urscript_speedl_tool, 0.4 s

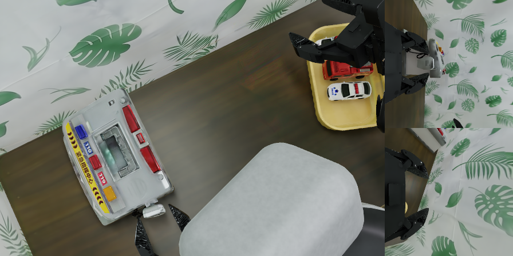R 216 902 383, -59 58 57, 70 0 72, 92. L -77 1028 4, -42 -13 90, 91 -4 41, 64. Camera 1144, 0 98 18, 100 0 0

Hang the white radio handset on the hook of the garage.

speedl(in_tool([0.000, 0.000, 0.000, 0.00, 0.00, 0.00]), a=5) # right
rq_move(0) # right
speedl(in_tool([0.023, 0.003, -0.022, 0.01, 0.00, -0.01]), a=5) # left
rq_move(72) # left
